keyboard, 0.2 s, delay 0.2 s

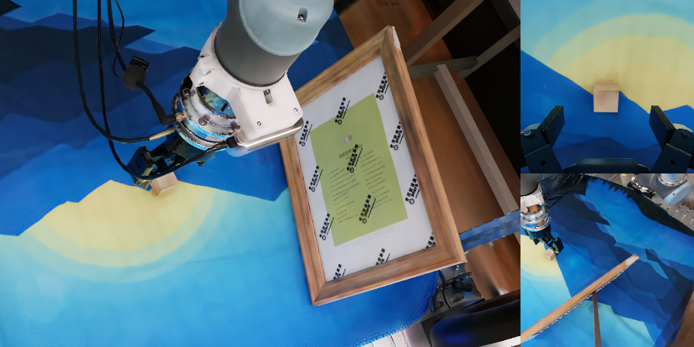R 167 698 333, 0 100 0, -85 0 -53, 84. Camera 758, 36 83 42, 92 -40 0

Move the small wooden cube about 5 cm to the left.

> f4 x39
